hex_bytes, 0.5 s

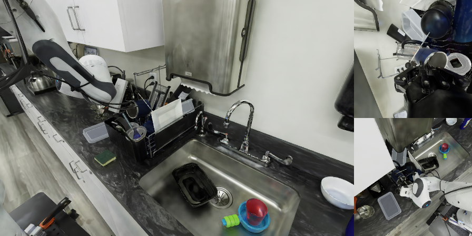R -223 369 791, 52 55 66, -34 84 -43, 13. Camera 742, -1 51 86, 100 3 0

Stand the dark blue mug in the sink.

7C472A6A06EE801804FFF
